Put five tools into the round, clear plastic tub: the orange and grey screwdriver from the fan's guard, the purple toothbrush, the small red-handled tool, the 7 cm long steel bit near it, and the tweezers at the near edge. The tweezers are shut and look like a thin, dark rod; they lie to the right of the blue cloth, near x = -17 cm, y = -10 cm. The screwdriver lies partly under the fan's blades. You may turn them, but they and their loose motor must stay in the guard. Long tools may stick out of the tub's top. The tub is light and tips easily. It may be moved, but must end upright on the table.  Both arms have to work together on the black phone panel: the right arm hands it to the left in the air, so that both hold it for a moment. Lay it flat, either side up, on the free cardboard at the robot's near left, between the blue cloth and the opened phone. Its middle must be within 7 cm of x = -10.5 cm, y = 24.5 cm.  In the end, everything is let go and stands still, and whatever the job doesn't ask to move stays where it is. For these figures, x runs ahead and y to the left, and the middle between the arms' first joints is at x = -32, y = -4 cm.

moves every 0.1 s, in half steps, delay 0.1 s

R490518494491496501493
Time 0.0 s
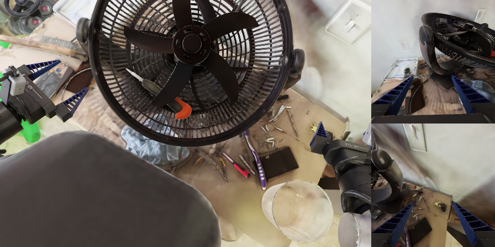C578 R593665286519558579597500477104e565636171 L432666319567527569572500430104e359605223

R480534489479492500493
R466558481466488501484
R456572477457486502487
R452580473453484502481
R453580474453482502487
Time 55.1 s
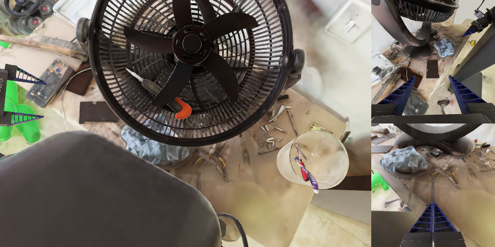C578 R512712241492567574600501510004e546622146 L408681306585553502502500400089e357583274

R602438552489474493496
R601440555485474495496
R596440553484476493496
R585442548484480493496
R571440539484484493496
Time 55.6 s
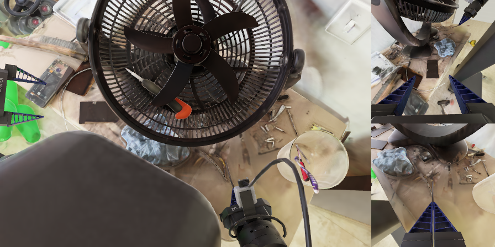C578 R537699252481578559596501529004e579602167 L408681306585553502502500400089e357583274

R567438535483488491496
R560430532478490490496
R563422533476492486496
R570406538470494485496
R578390543465494483496
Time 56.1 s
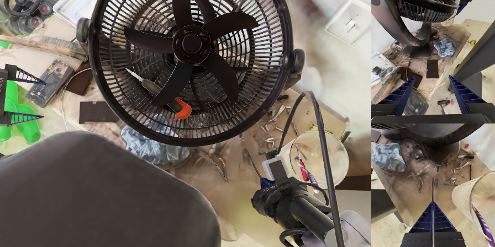C578 R552683257485591538593501536004e585585183 L408681306585553502502500400089e357583274

R580382546464494482496
R579386549466496481496
R579406540461498481496
R580418539459498482496
R568448530462500483496
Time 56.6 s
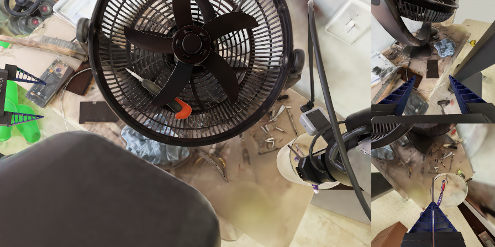C578 R573659264500600500591500540004e587587203 L408681306585553502502500400089e357583274

R559472521468502484496
R539490512477500488496
R526496508486502492496e486480540
R512500505494500497496e494478517
R506498503
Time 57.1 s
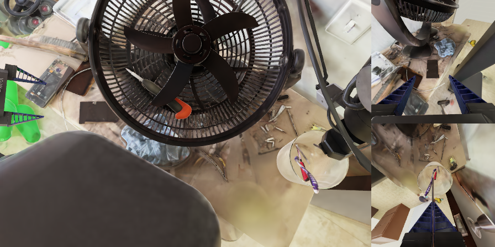C578 R582656267509598481592499540004e584588220 L408681306585553502502500400089e357583274

hold
hold
hold
R499530498
R498560497
R498600492
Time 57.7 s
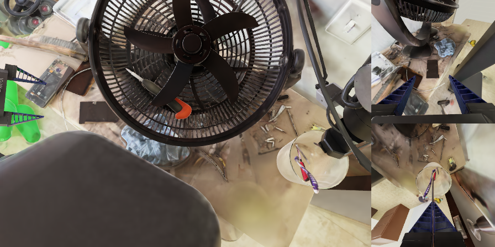C578 R582661267509598482592499540004e584590221 L408681306585553502502500400089e357583274

R496624498e498540508
R496636493e494546513
R500632493
R499604494
R497574495
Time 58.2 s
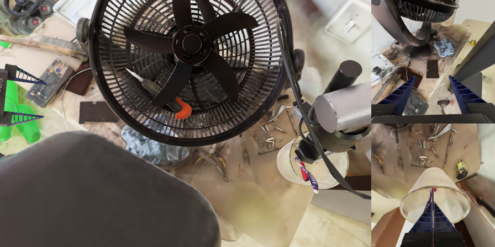C578 R582692267509598482592499540004e583600223 L408681306585553502502500400089e357583274

R499544498
R498528497
R500512500500500500514
R499504498500500500513
R500502500500500500509
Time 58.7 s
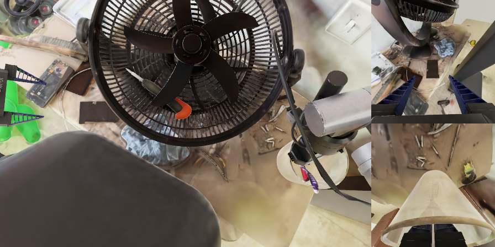C578 R582698267509598482592499540015e582604224 L408681306585553502502500400089e357583274

hold
hold
hold
hold
hold
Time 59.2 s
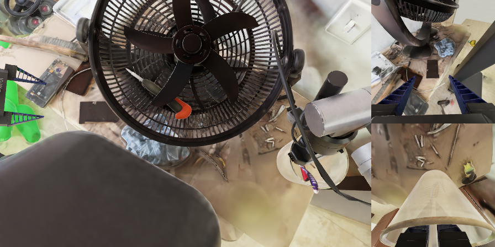C578 R582698267509598482592499540015e582604224 L408681306585553502502500400089e357583274

hold
hold
R500468500
R500438500
R502398503
R499376503
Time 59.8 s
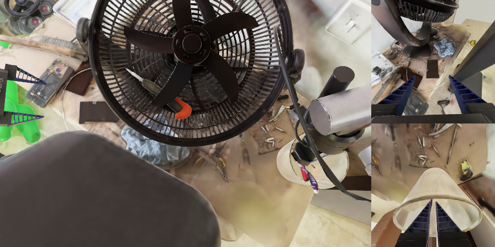C578 R581687266508598481592500540015e583599221 L408681306585553502502500400089e357583274

R458388515518492508512
R416414523533484518512
R392430526537478520520
R389436528535478521514
R385442530534478522517
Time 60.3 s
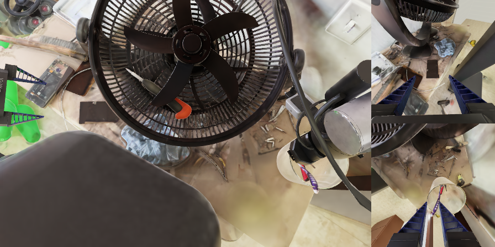C578 R562664273495600506586501552039e586588212 L408681306585553502502500400089e357583274

R386444531533478520511
R381450534534478522506
R379456535533478525500
R380478540529478527500
R381498546529476527500e499554522
